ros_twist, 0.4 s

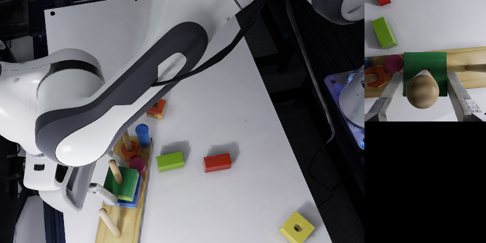R 643 79 80, -36 16 -92, 41 91 -1, 59. Camera 575 371 815, -12 -47 -87, -97 24 0

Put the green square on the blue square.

twist: {linear: {x: 0.000, y: 0.000, z: -0.004}, angular: {x: 0.00, y: 0.00, z: 0.00}}
gripper: {position: 0.019}
